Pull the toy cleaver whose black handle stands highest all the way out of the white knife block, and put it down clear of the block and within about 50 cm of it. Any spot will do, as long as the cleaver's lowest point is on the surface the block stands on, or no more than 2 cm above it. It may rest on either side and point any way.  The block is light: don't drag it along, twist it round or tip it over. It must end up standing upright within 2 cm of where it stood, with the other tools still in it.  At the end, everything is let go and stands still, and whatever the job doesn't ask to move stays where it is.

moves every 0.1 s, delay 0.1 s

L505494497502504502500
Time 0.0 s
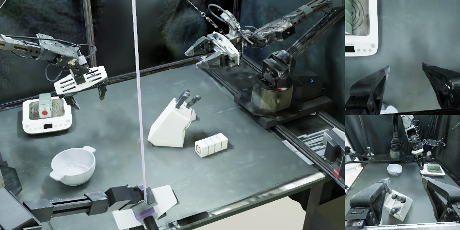C533 R510661566409504460460496591063 L430697567509588547593475528063

L511488494505508505500
L521482487508513507500
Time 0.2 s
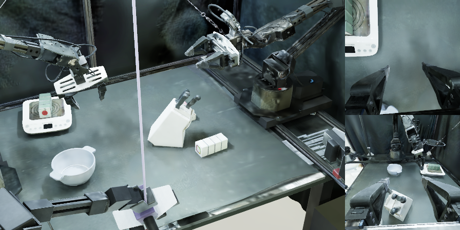C533 R510661566409504460460496591063 L430696566508588547594478526063

L532476483510517507500
L538475481510519507500
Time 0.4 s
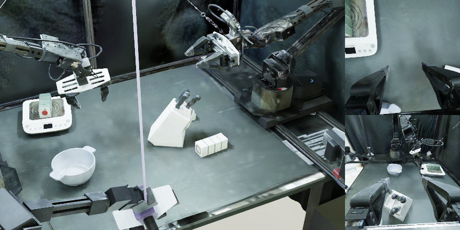C533 R510661566409504460460496591063 L435694563508586550597482516063

L539475480510518506500
L530482486507513504500
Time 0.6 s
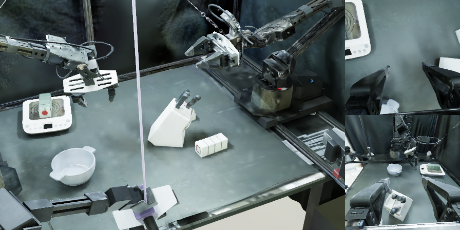C533 R510661566409504460460496591063 L441690560510584554599486505063

L530485486507512504500
L532485485508513505500
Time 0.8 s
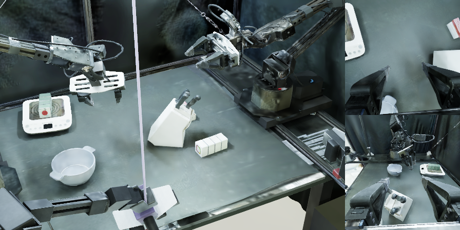C533 R510661566408504460460496591063 L446689558511582556599488498063

L531486484508513505500
L534486481508513504500
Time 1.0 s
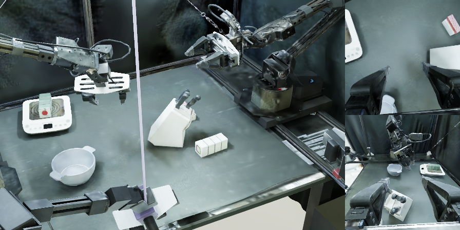C533 R510661566408504460460496591063 L451687554512580558599492490063

L535486482509513505500
L533487483509512505500
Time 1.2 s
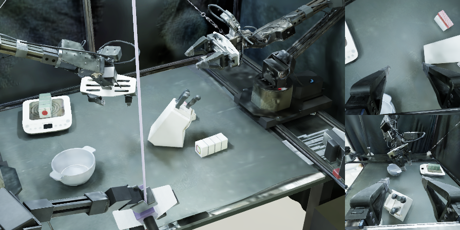C533 R510661566408504460460496591063 L456686552513578561599496483063

L536486480509512504500
L537487479510512504500
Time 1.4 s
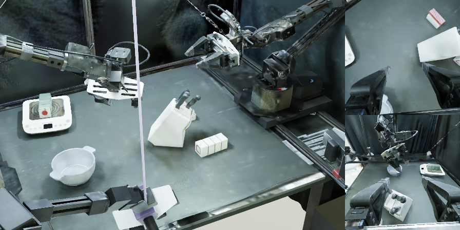C533 R510661566408504460460496591063 L462685548515576563597500477063

L537486480510512504500
L539486479510511503500
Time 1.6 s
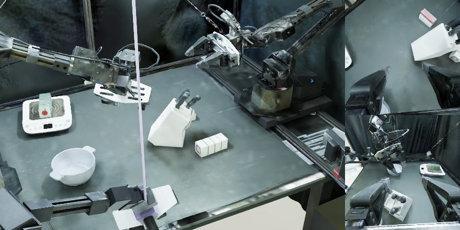C533 R510661566408504460460496591063 L468684545517573566595505470063

L539485479511511503500
L539485478512510503500
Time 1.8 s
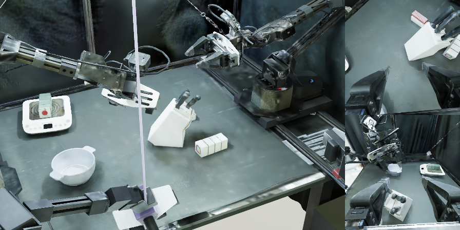C533 R510661566408504460460496591063 L474683542519570569593509465063

L540486478513510503500
L537486480513509502500
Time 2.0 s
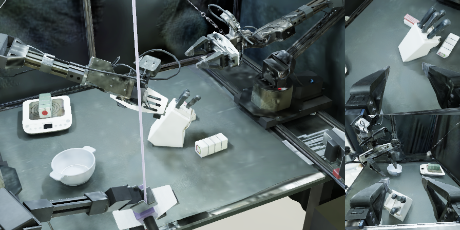C533 R510661566408504460460496591063 L480682538521566573591514461063

L534486482512507501500
L525487488509505500500
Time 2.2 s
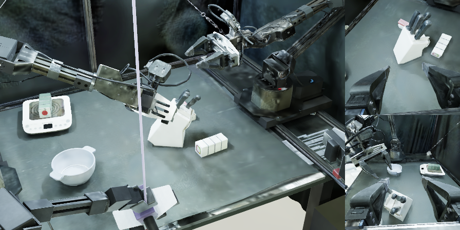C533 R510661566408504460460496591063 L486681535523561576589519458063

L522487490509504500500
L520487492510503500500
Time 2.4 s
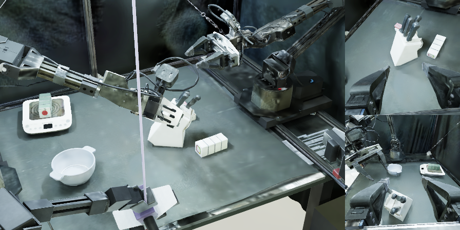C533 R510661566408504460460496591063 L489681533524558578588522457063

L518486493510503501500
L516487491508503500500
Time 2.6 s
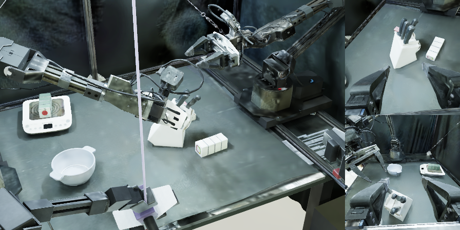C533 R510661566408504460460496591063 L492681532523554581587526457063

L514487492507502499500
L512487494506502499500
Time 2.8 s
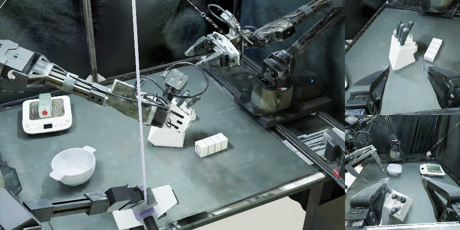C533 R510661566408504460460496591063 L494680531524551582586528457063

L510487495505502499500
L510487496507501500500
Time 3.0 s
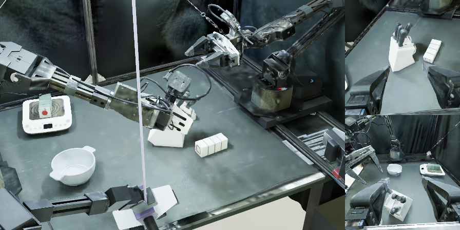C533 R510661566408504460460496591063 L495680531524550583585530457063

L511486497511501501500
L511487497512501501500
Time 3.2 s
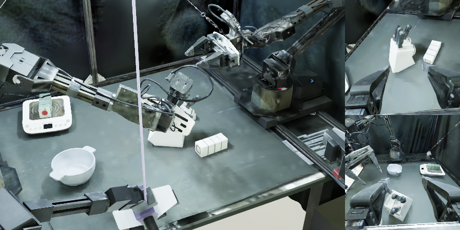C533 R510661566408504460460496591063 L496680531523546586585534459063

L508487497508501500500
L506487497504501498500
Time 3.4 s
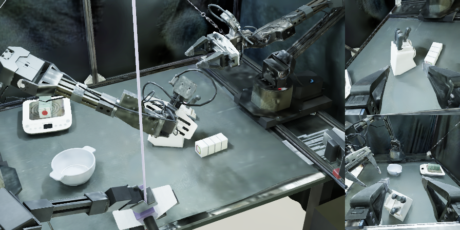C533 R510661566408504460460496591063 L497680530523542588584538461063

L504487498
L504488498
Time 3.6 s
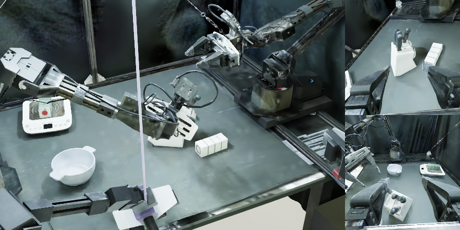C533 R510661566408504460460496591063 L498680530523541588584538461063

L504487498
L503487498
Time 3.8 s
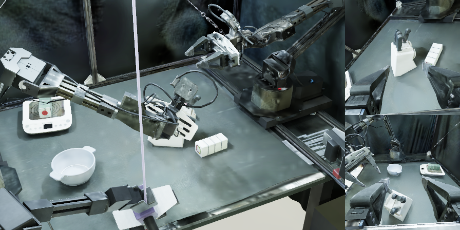C533 R510661566408504460460496591063 L498679530523541588584538461063

L502490497
L501492498
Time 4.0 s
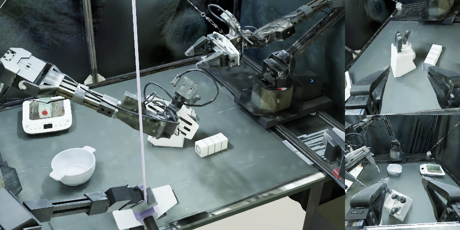C533 R510661566408504460460496591063 L498679530523540589584538461063

L501493499
L500494500
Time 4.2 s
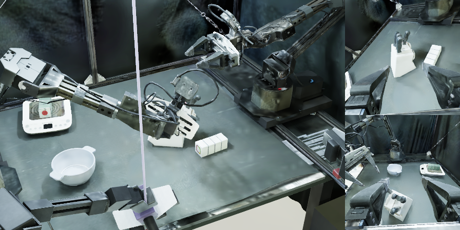C533 R510661566408504460460496591063 L498678530524540589584537461063

L500495500
L500496500
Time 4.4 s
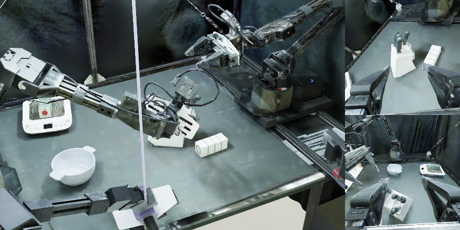C533 R510661566408504460460496591063 L498678530524540589584537461063

L500496500
L500498501
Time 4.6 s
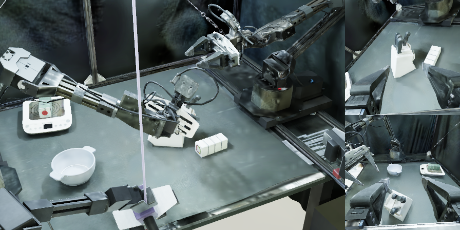C533 R510661566408504460460496591063 L498677530524540589584537461063

hold
hold
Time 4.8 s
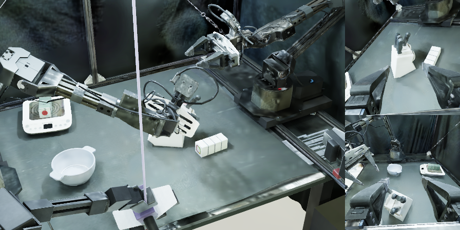C533 R510661566408504460460496591063 L498677530524540589584537461063

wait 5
L501501506505501501492
L502502513510501502492
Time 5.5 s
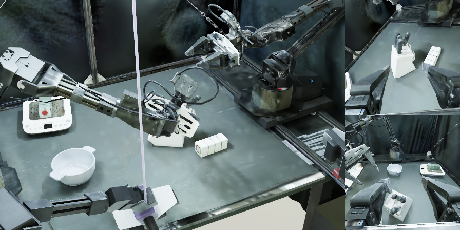C533 R510661566408504460460496591063 L499676530525538589584537461060

L503507521515502503487
L502515528518502505490
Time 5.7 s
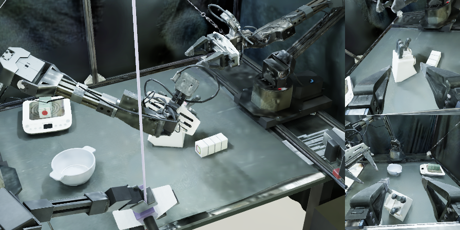C533 R510661566408504460460496591063 L500674532527530591584539462052

L501521533516502505486
L500521533513501505490
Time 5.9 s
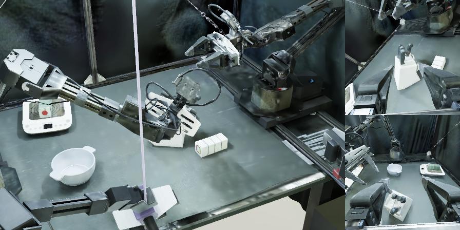C533 R510661566408504460460496591063 L501675536528521594583544465043

L501520528510501505495
L501518522508501505500
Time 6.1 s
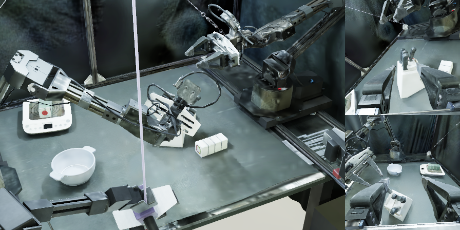C533 R510661566408504460460496591063 L502675541528515595582547468038

L500518517504500504500
L499517514502500503500
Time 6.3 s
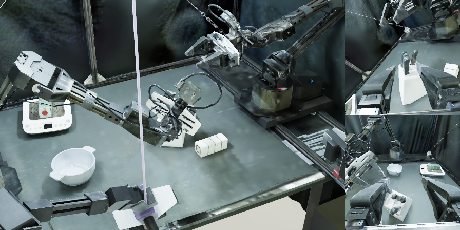C533 R510661566408504460460496591063 L502676543529512595581549469038

L499517513501500503500
L499516512501499503500
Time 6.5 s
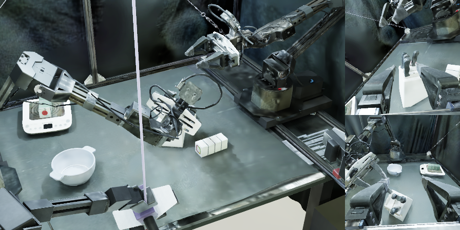C533 R510661566408504460460496591063 L503676545529511595581550469038

L498516513501499503500
L499515512
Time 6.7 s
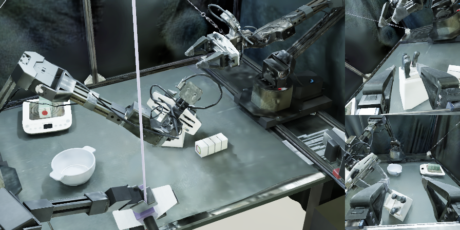C533 R510661566408504460460496591063 L503677547529511595581551470038

L499514512
L499513508
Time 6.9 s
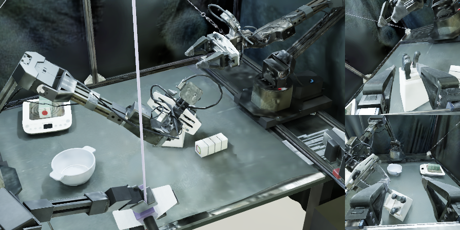C533 R510661566408504460460496591063 L503678548529511595580551470038

L499512506
L499512503
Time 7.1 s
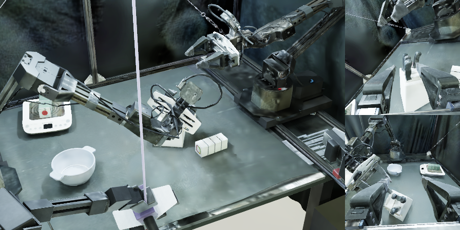C533 R510661566408504460460496591063 L503678548529511595580551470038

L499511503
L499512503
L499511503
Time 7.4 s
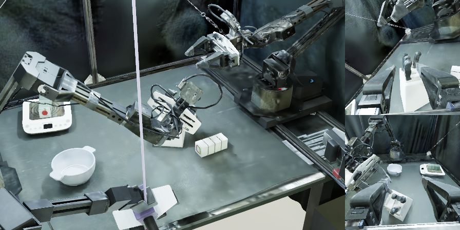C533 R510661566408504460460496591063 L503679548529511595580551470038

L499509503
L498505503
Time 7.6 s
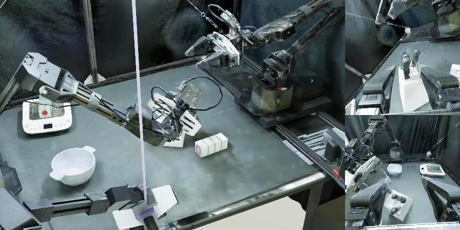C533 R510661566408504460460496591063 L503680549529511595580552470038

L499503502
L500503500
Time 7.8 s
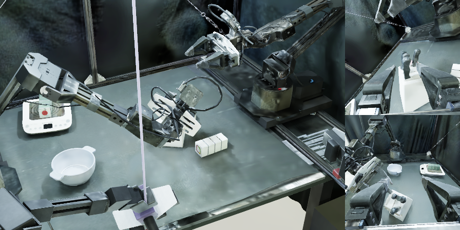C533 R510661566408504460460496591063 L503680549528511595580552470038

hold
hold
